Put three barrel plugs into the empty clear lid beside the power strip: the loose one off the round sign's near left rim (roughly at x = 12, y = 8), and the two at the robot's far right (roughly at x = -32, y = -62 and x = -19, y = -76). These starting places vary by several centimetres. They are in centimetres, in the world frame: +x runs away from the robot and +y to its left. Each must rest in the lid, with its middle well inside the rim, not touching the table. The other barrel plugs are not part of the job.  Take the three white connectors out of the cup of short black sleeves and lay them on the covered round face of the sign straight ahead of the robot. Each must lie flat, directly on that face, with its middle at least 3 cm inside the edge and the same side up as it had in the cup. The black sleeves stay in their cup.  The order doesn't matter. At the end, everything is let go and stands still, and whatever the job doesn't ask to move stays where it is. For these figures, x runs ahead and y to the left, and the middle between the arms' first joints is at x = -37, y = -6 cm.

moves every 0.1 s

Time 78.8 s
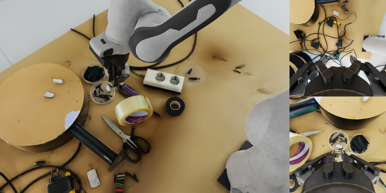C562 R470677359477595479443504582023e586563352 L413612220500600500575500433085e502529142

R501499501498502505500
R499497503499504506500
R503498505498505509500
R506500505498503507500
R502499501499501504500
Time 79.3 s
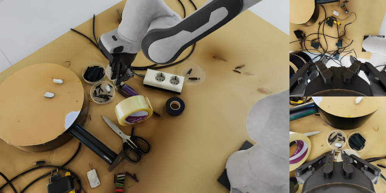C562 R471677361465591478447501585023e593565353 L413612220500600500575500433085e502529142

R498499500
R497498499
hold
hold
hold
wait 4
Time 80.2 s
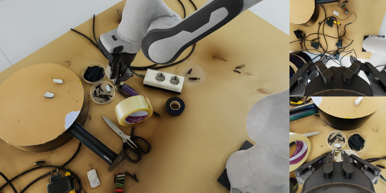C562 R471676361465591478447500585023e593566353 L413612220500600500575500433085e502529142

hold
R498500498500498499512
R496501496500497499512
R494501497500497500509
R493502497500497500500
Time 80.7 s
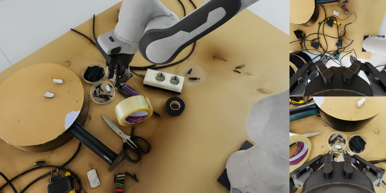C562 R469676360467592478444500583035e591566353 L413612220500600500575500433085e502529142

R494503497500496500500
R494503497500497500500
R494502497500497500500
R495503497500497499500
R494502498500497500500
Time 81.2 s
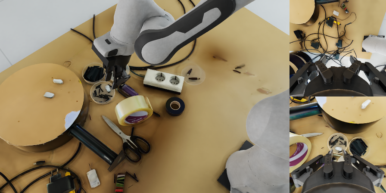C562 R467677358469592476440500580035e589567354 L413612220500600500575500433085e502529142

R493502498500497500500
R494503497500496500500
R495503497500497500500
R493502497500497500500
R494503497500497499500
